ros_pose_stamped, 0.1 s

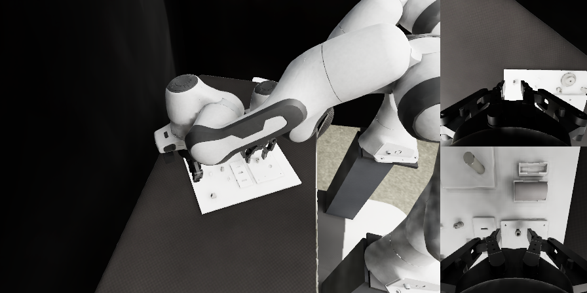R 463 -16 45, 1 0 -100, -83 -56 -1, 54. L 621 207 186, -1 0 -100, 58 -81 -1, 32. Camera 407 676 890, 18 -63 -75, -96 -27 0
right_pose: {position: {x: 0.4627, y: -0.0158, z: 0.0451}, orientation: {x: -0.884, y: 0.467, z: -0.004, w: 0.003}}
right_gripper: {position: 0.0545}
left_pose: {position: {x: 0.6212, y: 0.2074, z: 0.1863}, orientation: {x: -0.953, y: -0.304, z: 0.005, w: 0.004}}
left_gripper: {position: 0.0323}

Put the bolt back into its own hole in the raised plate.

right_pose: {position: {x: 0.4537, y: -0.0192, z: 0.0424}, orientation: {x: -0.885, y: 0.466, z: 0.001, w: 0.000}}
right_gripper: {position: 0.0540}
left_pose: {position: {x: 0.6213, y: 0.2073, z: 0.1862}, orientation: {x: -0.953, y: -0.304, z: 0.005, w: 0.004}}
left_gripper: {position: 0.0322}
